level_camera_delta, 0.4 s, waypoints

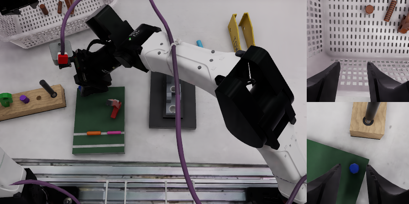R -188 619 278, -81 52 -28, -33 -1 94, 34. L -338 549 478, -23 80 55, 91 -2 41, 39. Camera 690, -1 93 36, 100 1 0

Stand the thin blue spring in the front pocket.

R500500500500500500499 L500469425497453498499
